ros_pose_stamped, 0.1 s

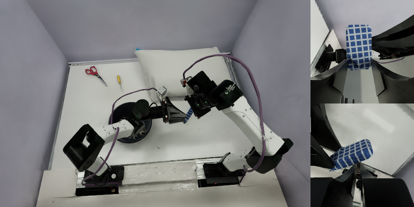R 210 -144 272, 34 16 -93, 52 -85 4, 8. L 204 -88 248, 11 -99 3, -8 2 100, 51. Camera -111 41 969, 47 -1 -88, -3 -100 -1
right_pose: {position: {x: 0.2096, y: -0.1436, z: 0.2724}, orientation: {x: -0.944, y: -0.268, z: -0.187, w: 0.031}}
right_gripper: {position: 0.0078}
left_pose: {position: {x: 0.2036, y: -0.0879, z: 0.2479}, orientation: {x: 0.696, y: 0.010, z: 0.068, w: 0.715}}
left_gripper: {position: 0.0512}

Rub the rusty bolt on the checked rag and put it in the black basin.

right_pose: {position: {x: 0.2275, y: -0.1235, z: 0.2844}, orientation: {x: -0.932, y: -0.264, z: -0.241, w: 0.066}}
right_gripper: {position: 0.0005}
left_pose: {position: {x: 0.1914, y: -0.0903, z: 0.2218}, orientation: {x: 0.724, y: 0.012, z: 0.033, w: 0.689}}
left_gripper: {position: 0.0116}
